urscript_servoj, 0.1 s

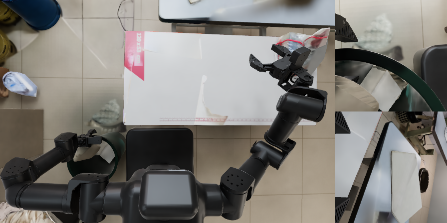R joints -25 -49 -15 -106 -17 72 51, 584 -442 1001, 73 32 -60, 40 -92 0, 108. L joints 2 85 -65 -100 -1 15 -19, 109 466 530, 0 -1 -100, -100 2 0, 64. Camera 296 21 1754, 0 -6 -100, 1 -100 6
servoj([-0.4325, -0.8499, -0.2555, -1.8512, -0.2979, 1.2644, 0.8930]) # right
rq_move(0) # right
servoj([0.0436, 1.4865, -1.1373, -1.7539, -0.0256, 0.2532, -0.3363]) # left
rq_move(103) # left

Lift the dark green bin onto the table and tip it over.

servoj([0.0385, 1.4326, -1.1361, -1.6829, -0.0480, 0.2359, -0.3435]) # left
